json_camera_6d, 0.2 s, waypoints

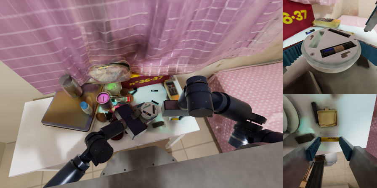R 170 122 677, 0 50 86, 100 -3 1, 42. L 36 90 710, 74 -30 61, 61 69 -40, 91. Base. Head -10 60. Camera 701, 0 -50 -87
{"right": {"position": [0.170, 0.122, 0.677], "rotation": [-0.030, -0.864, 0.503, 1.000, -0.027, 0.014], "gripper": 0.042}, "left": {"position": [0.036, 0.090, 0.710], "rotation": [0.295, -0.665, -0.686, 0.606, 0.685, -0.404], "gripper": 0.091}, "base": [0.000, 0.000, 0.000], "head": [-0.173, 1.047]}

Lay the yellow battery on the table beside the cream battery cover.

{"right": {"position": [0.170, 0.133, 0.694], "rotation": [-0.033, -0.864, 0.503, 0.999, -0.029, 0.016], "gripper": 0.030}, "left": {"position": [0.036, 0.090, 0.710], "rotation": [0.296, -0.664, -0.687, 0.605, 0.686, -0.403], "gripper": 0.075}, "base": [0.000, 0.000, 0.000], "head": [-0.172, 1.046]}
